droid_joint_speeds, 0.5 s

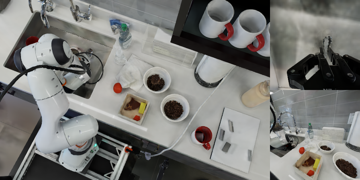R joints 44 50 -15 -135 -27 195 50, 398 242 -148, 16 3 -99, -19 98 0, 16. Camera -8 -307 1401, 27 12 -96, 41 -91 0

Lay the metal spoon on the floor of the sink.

[0.00, 0.00, 0.01, 0.00, 0.03, 0.00, -0.03, 1.00]
